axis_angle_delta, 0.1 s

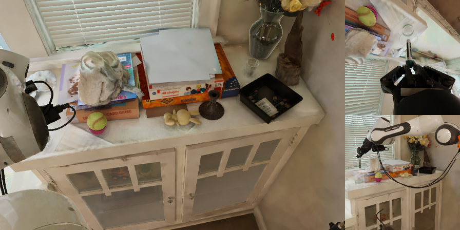R 840 181 241, 68 14 -72, -23 97 -2, 19. Camera 236 -7 757, 57 -26 -78, -42 -91 0

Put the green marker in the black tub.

position: -0.9 -4.0 -0.3; rotation: -0.61 0.18 0.77 6.5; gripper: 0.0
